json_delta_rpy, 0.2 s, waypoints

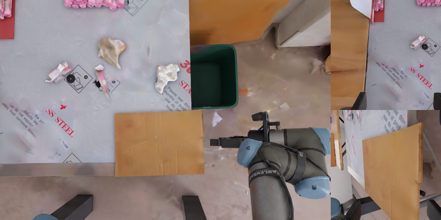R 392 -349 542, -2 87 -49, 1 -49 -87, 87. L 377 377 875, 47 1 -88, 2 -100 0, 88. Camera 448 -206 1320, 7 3 -100, 0 -100 -3

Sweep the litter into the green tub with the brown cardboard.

{"right": {"position": {"x": 2.9, "y": -22.6, "z": -21.7}, "rotation": {"roll": 13.2, "pitch": 0.2, "yaw": 0.0}}}
